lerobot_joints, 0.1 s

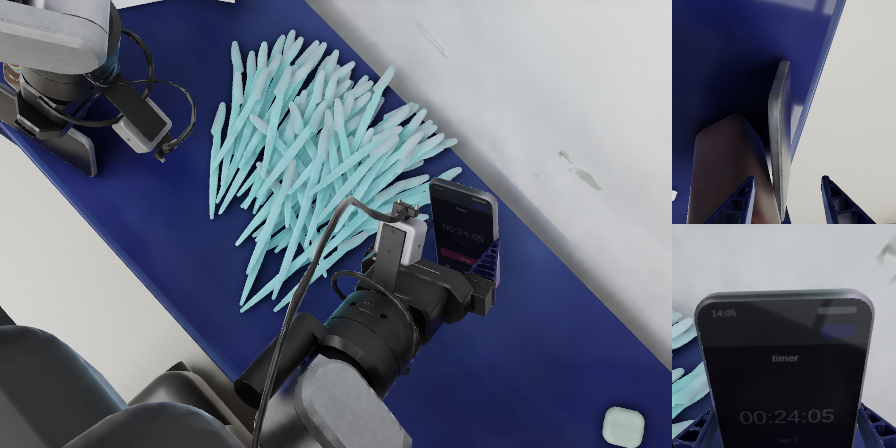R joints -37 -19 74 -107 30 82 -36, 404 17 112, 88 14 -46, 35 -84 41, 78. L joints -39 100 -58 -126 -95 -76 -56, 171 403 143, -26 11 -96, -94 -24 22, 40. Camera 199 -1 1021, 12 13 -98, 73 -68 0
{"right_j1.pos": -36.9, "right_j2.pos": -19.5, "right_j3.pos": 73.5, "right_j4.pos": -106.5, "right_j5.pos": 30.3, "right_j6.pos": 81.8, "right_j7.pos": -36.3, "right_grip.pos": 75, "left_j1.pos": -39.2, "left_j2.pos": 100.4, "left_j3.pos": -58.0, "left_j4.pos": -125.9, "left_j5.pos": -95.1, "left_j6.pos": -75.7, "left_j7.pos": -55.6, "left_grip.pos": 38}

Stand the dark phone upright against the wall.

{"right_j1.pos": -35.4, "right_j2.pos": -19.3, "right_j3.pos": 70.1, "right_j4.pos": -105.0, "right_j5.pos": 32.5, "right_j6.pos": 79.9, "right_j7.pos": -29.3, "right_grip.pos": 58, "left_j1.pos": -44.6, "left_j2.pos": 100.9, "left_j3.pos": -63.8, "left_j4.pos": -125.9, "left_j5.pos": -94.7, "left_j6.pos": -74.7, "left_j7.pos": -55.7, "left_grip.pos": 39}
